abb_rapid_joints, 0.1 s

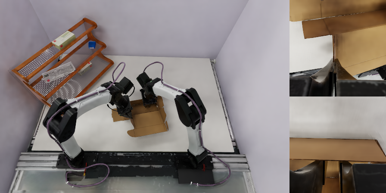R joints 36 119 85 -42 4 23, 333 -59 18, 25 9 -97, 22 -98 -4, 20. L joints -39 97 70 -48 11 -57, 222 39 90, 6 -33 -94, 26 -91 33, 1. Camera -184 1 969, 52 -4 -85, 0 -100 5
T_ROB_R: MoveAbsJ [36.3,118.7,84.8,-41.6,4.0,23.2], vmax, fine, tool0;
T_ROB_R: g_MoveTo 20.1;
T_ROB_L: MoveAbsJ [-38.9,97.3,70.1,-48.0,11.5,-56.7], vmax, fine, tool0;
T_ROB_L: g_MoveTo 1.4;

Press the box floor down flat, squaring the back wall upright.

T_ROB_R: MoveAbsJ [37.1,118.7,82.9,-40.3,6.7,23.9], vmax, fine, tool0;
T_ROB_R: g_MoveTo 20.3;
T_ROB_L: MoveAbsJ [-39.4,97.0,70.0,-48.3,11.4,-56.8], vmax, fine, tool0;
T_ROB_L: g_MoveTo 0.0;
